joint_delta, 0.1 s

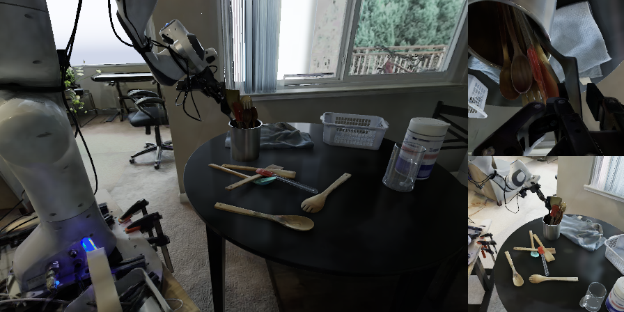R joints -6 7 24 -127 -51 162 50, 626 213 248, 58 -1 -81, -19 97 -15, 26. Camera -4 -582 491, 59 67 -45, 74 -67 -2

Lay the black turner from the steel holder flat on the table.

R504515494509477501518501
